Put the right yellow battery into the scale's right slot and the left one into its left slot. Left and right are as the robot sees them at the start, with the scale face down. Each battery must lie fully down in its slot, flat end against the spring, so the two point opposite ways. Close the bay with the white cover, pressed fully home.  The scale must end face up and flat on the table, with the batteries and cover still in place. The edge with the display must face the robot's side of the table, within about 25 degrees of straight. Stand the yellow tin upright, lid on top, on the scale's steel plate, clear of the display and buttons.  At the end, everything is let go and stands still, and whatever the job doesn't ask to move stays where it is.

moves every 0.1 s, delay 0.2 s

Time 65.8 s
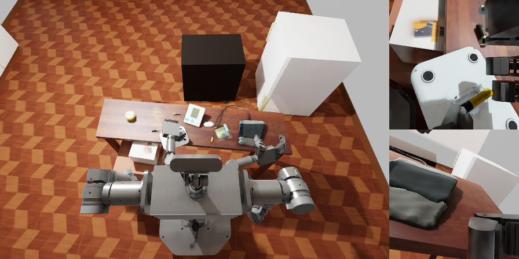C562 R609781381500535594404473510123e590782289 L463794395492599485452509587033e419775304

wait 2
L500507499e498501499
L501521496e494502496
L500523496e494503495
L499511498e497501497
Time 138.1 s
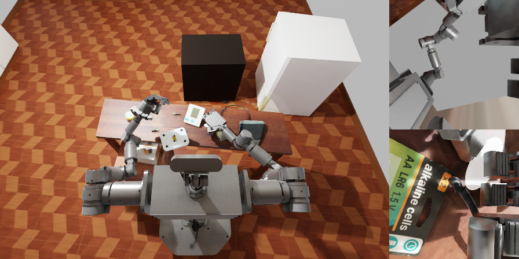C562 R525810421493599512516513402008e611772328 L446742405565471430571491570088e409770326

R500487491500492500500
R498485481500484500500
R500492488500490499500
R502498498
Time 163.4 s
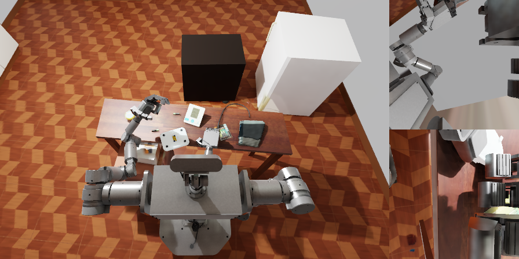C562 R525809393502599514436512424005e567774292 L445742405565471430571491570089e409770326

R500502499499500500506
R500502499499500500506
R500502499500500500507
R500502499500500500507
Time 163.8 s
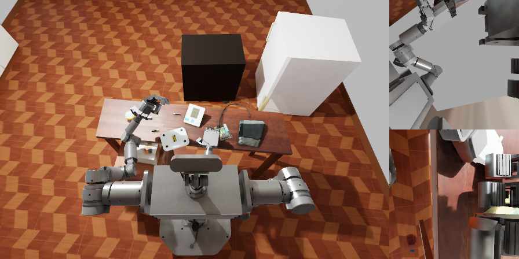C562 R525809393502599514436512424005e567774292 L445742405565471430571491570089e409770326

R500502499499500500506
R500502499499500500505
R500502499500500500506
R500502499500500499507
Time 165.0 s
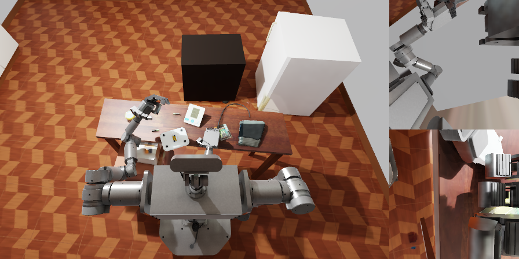C562 R526807392504599513436513425005e568775291 L445742405565471430571491570089e409770326

R493468512500482501507
R492468512500482501507
R494481507500490502500
R498496502e499500498
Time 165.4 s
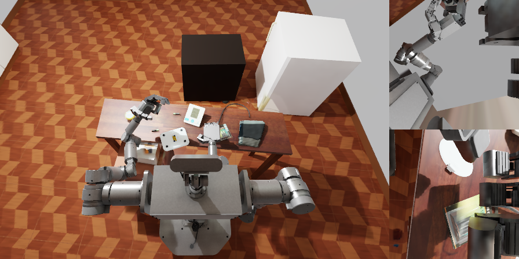C562 R523793397501599513457512410004e573777290 L445742405565471430571491570089e409770326

R500500500
hold
hold
hold
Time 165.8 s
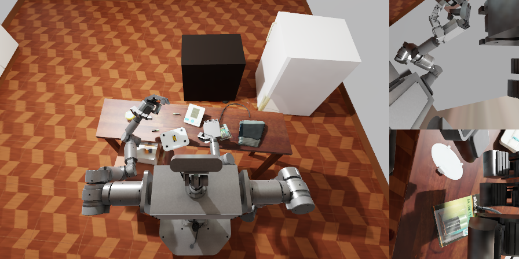C562 R522792398499599513459512410004e573778291 L445742405565471430571491570089e409770326

R503505498500506499508
R506509495500511498508
R506508494499511498500
R505507495499510499508
R505507496500510499508
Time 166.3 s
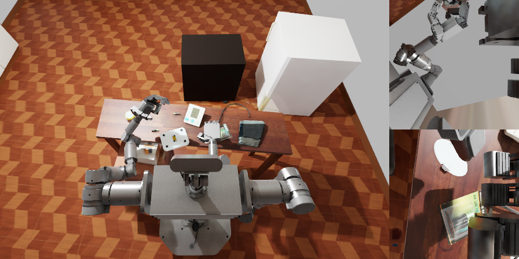C562 R524795396502599513448512415010e569776289 L445742405565471430571491570089e409770326

R505506496500509498500
R504505496499508498500
R503503498499505499500
R502503498500504500508e500500507
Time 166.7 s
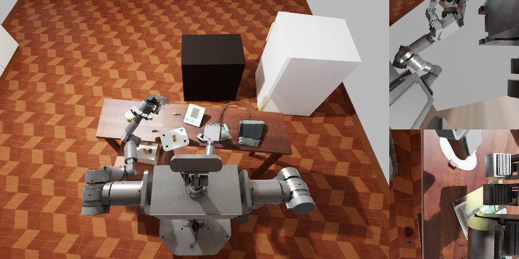C562 R526798394506599512437513423016e564773289 L445742405565471430571491570089e409770326

R502505497500505500508e499499509
R503505498500505499500
R502504499500505499500
R502503499500505499500
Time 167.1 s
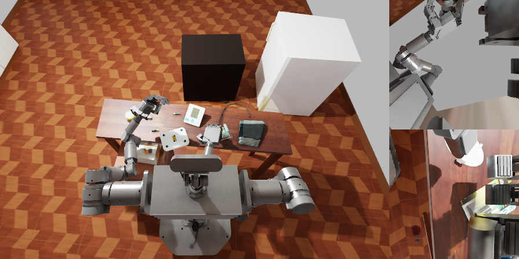C562 R527799393507599511433513427023e563772291 L445742405565471430571491570089e409770326

R502503498500504499500
R501502499
R500502500e504502508
R500503500e505503508
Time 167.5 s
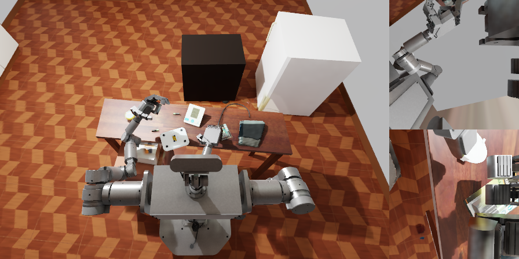C562 R528801393509599510429514431023e561771293 L445742405565471430571491570089e409770326

R500503500
R500503499
R500503499
R500502500
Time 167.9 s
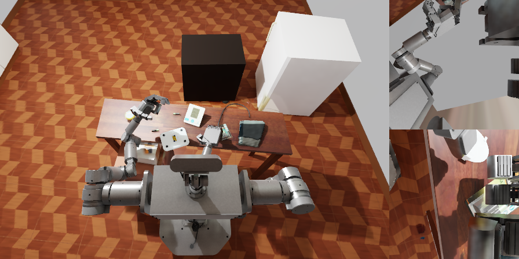C562 R528802393509599510429513431023e562772295 L445742405565471430571491570089e409770326

R500502500
R500502500
R501502500
R501503500e503501506
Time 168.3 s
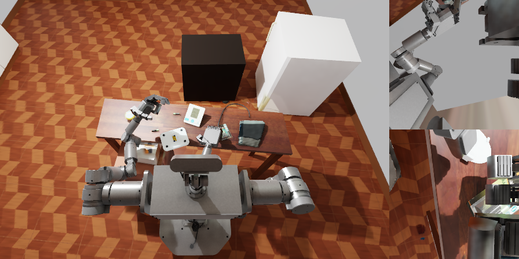C562 R528803393508599510429513431023e562772295 L445742405565471430571491570089e409770326

R500503500e503501506
R500502500
R500502500
R499502500
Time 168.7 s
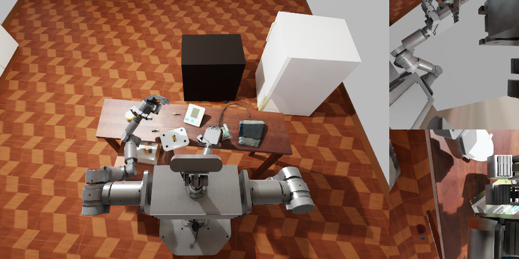C562 R528804393509599510429514431023e563772296 L445742405565471430571491570089e409770326

R500501500
hold
hold
hold
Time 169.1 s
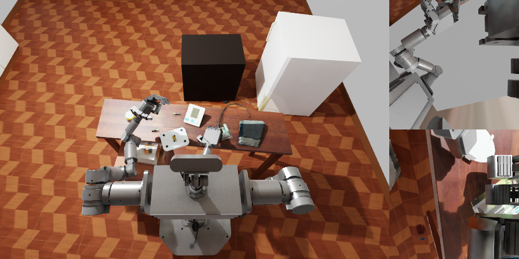C562 R528804393509599511429514431023e563772296 L445742405565471430571491570089e409770326

hold
R500501499
R500503499
R500503500
R500502500
R501502499
R501502499
R500502500
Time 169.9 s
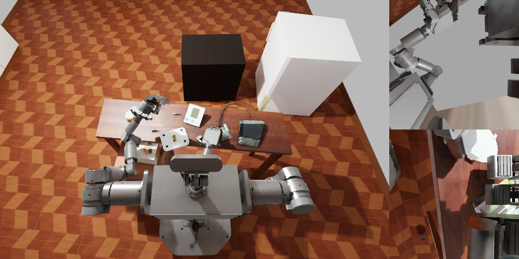C562 R528806392509599510429513431023e563772296 L445742405565471430571491570089e409770326

R500502500
R500503500
hold
R500501500
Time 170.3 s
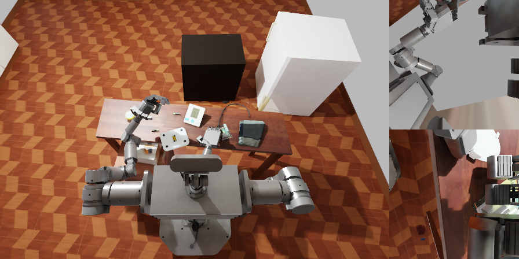C562 R528807392509599510429513431023e563772296 L445742405565471430571491570089e409770326

R500502499
R500502499
R500502500
R501503500
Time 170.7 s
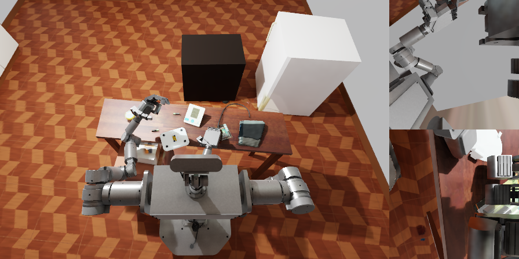C562 R528807392508599510429513431023e563772296 L445742405565471430571491570089e409770326

R500502500
R500502500
R500500500
R500500500
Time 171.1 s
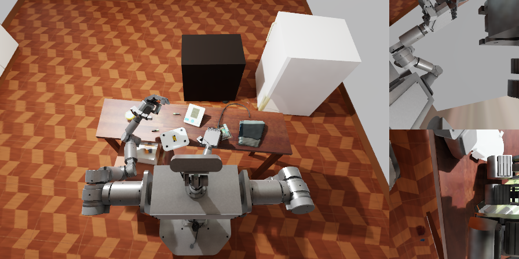C562 R528808392508599511429513431023e563773296 L445742405565471430571491570089e409770326

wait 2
R500502500500500500495
R500502500500500500495
R500502500
hold
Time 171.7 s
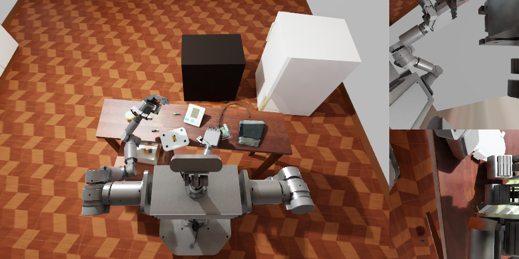C562 R528808393508599511429513431020e563773297 L445742405565471430571491570089e409770326

R500502500500500500493
R500503500500500500494
R500502500
R500502500500500500496
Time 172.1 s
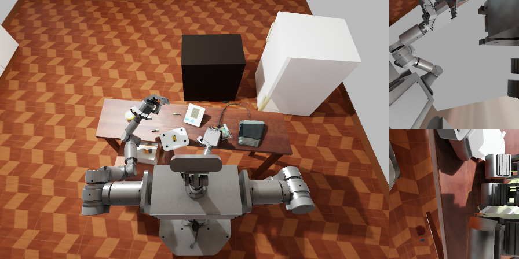C562 R528809393509599511429514431012e563772297 L445742405565471430571491570089e409770326

R500503500500500500495
R500502500500500500506
R500501499500500500507
R500501499500500500507
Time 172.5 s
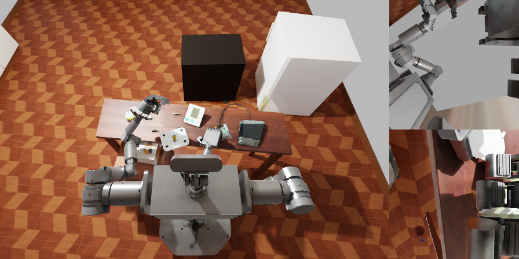C562 R528809393509599512429514431006e563772297 L445742405565471430571491570089e409770326

R500502500499500500507
R500502500499500500507
R500501499500500500507
R500501499500500500507
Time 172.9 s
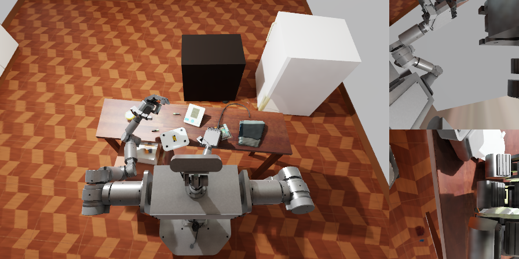C562 R528809393508599511429514431007e563772297 L445742405565471430571491570089e409770326

R500502500500500500506
R500502500500500500506
R500502499500500500507
R500502499499500500507
R500501500499500500507
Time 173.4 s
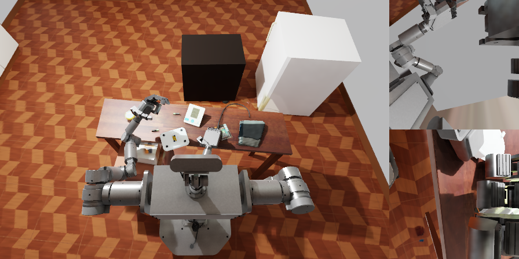C562 R528809393508599512429514431006e563772297 L445742405565471430571491570089e409770326

R500501500500500501507
R500502499500500500507
R500502499500500500507
R500501500500500500507
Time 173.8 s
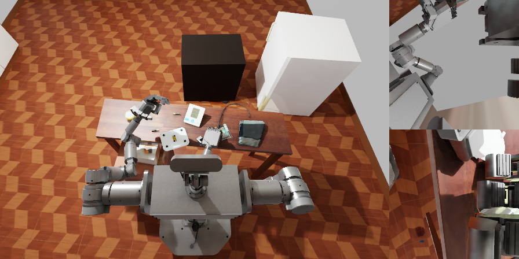C562 R528809393508599512429514431007e563772297 L445742405565471430571491570089e409770326

R500502500499500500507
R500499499499500500507
R500495499500500500507
R500493499500500500507
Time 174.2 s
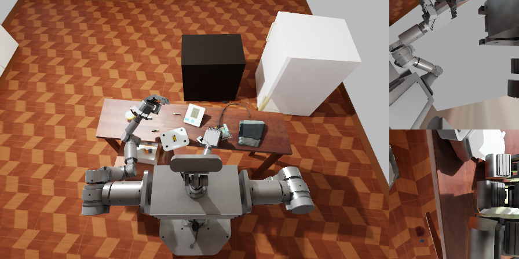C562 R528809393508599511429514431007e563772297 L445742405565471430571491570089e409770326

R500491500500500500506
R499495502500492500506
R499498504500484500507
R500501503500482500507
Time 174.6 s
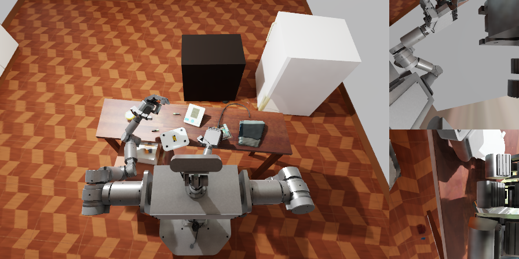C562 R528806393508599511432514428006e567774295 L445742405565471430571491570089e409770326

R500502503500483501507
R499501504500482501507e527509488
R499501504500482500507e525507489
R498501503500483500507
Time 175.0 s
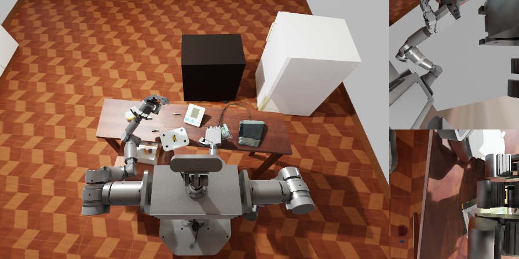C562 R528805395505599513454514412007e581780293 L445742405565471430571491570089e409770326

R498502503500482500507
R498501504500482501507
R498501504500482500507e539501521
R498501504500483500506e539497525
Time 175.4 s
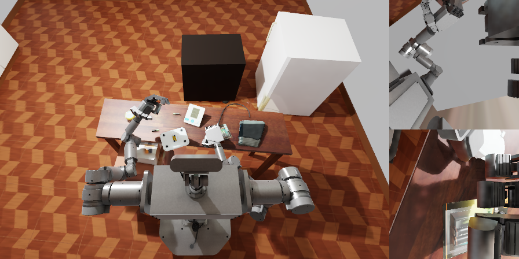C562 R527806396501599514479514403007e595782296 L445742405565471430571491570089e409770326

R497501504499483501507
R498501504500482499507
R499501505500482499507
R498501504499483500507
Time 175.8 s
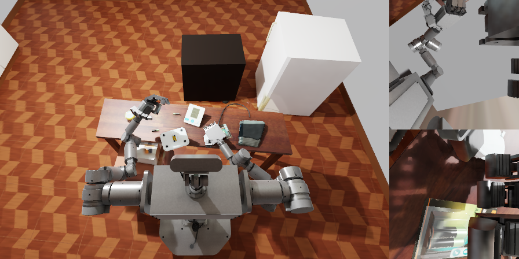C562 R526806398498599514506514401007e612779309 L445742405565471430571491570089e409770326

R498500504500483500507e528480531
R500500503500490499507
R500501503500492499507
R498501503500488500507
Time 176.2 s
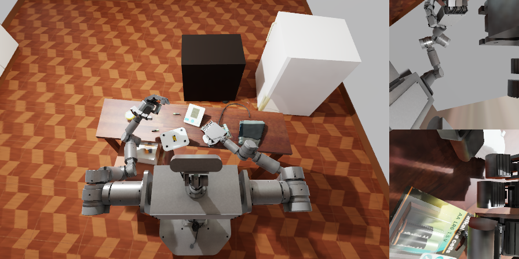C562 R525806399495599513528513405007e625772322 L445742405565471430571491570089e409770326

R498500503500489500507
R499500503500491500507
R498501502500490500507
R499501503500491500507
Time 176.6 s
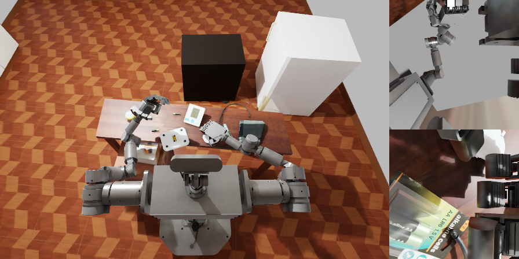C562 R523806399493599512541514410007e628767329 L445742405565471430571491570089e409770326

R499500503500493500507
R499500502500493500507
R499500502500492499507
R499500501500492499507
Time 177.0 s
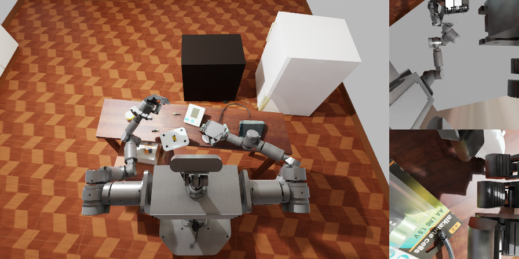C562 R522806400491599511554514417007e630761335 L445742405565471430571491570089e409770326

R499500502500493500507
R499500502500494500507
R499500501500494500507
R498500502500493500507
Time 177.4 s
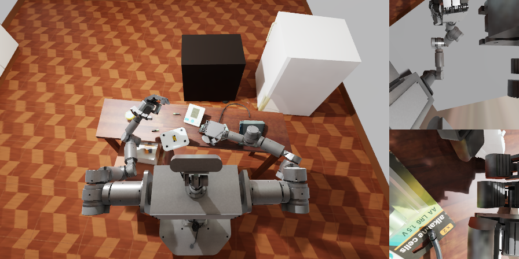C562 R522806400491599510562513423007e629758339 L445742405565471430571491570089e409770326

R498501502500493500507
R498500502500493500507
R499500501500493500507
R500500501500497500507
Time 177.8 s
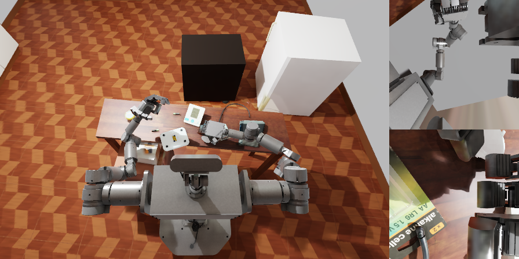C562 R521806400490599509570513430007e627756343 L445742405565471430571491570089e409770326

R500500501499500500507
R500500501499500500507
R500500501500500500507
R501500501500500500507
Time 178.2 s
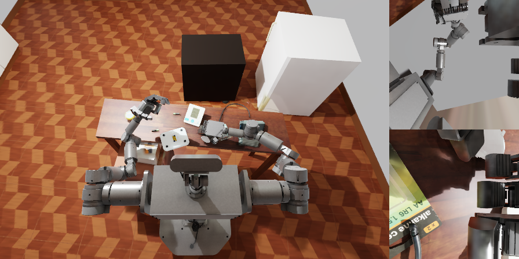C562 R520806400489599508573513433007e626755344 L445742405565471430571491570089e409770326

R501500500500500500507
R500501500500500500507
R500500500500500500507
R500500500500500500507
R500500500500500500507
R500500500500500500507
R500500500500500500507
R500500500500500500507
R500501500500500500507
R500502500500500500507
R500502500500500500507
R500502500500500500507
R500502500500500500507
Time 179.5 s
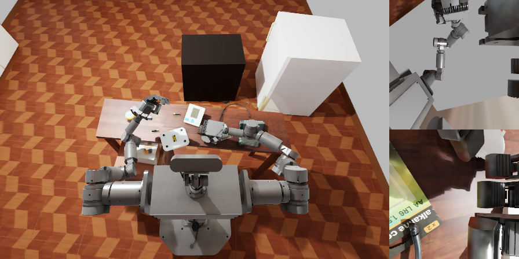C562 R520806400489599508573513433007e625755344 L445742405565471430571491570089e409770326

R500502500500500500507
R500503500500500500507
R500503500500500500507
R500502500500500500507
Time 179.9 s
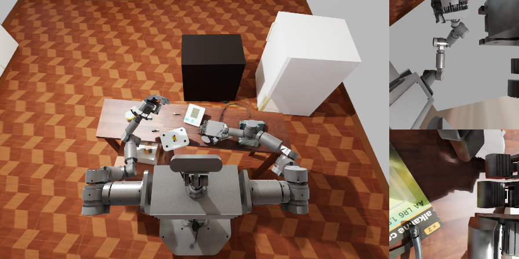C562 R520807400489599508573513433007e625756344 L445742405565471430571491570089e409770326

R500502500500500500507e497506495
R500502500500500500507e497507494
R500502500500500500507
R500502500500500500507
